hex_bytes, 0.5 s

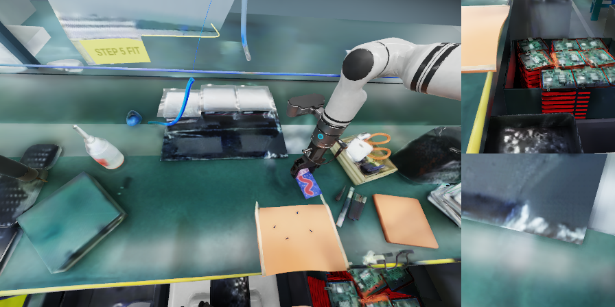R 261 476 211, 5 98 -18, 96 0 29, 53. L 18 575 -155, 77 64 3, 5 -1 -100, 2. Camera 529, 6 87 49, 100 -7 0

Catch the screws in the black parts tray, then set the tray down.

7FA7E18007FF81581DCE28D07CC8FF7FD7FD7FEFFF
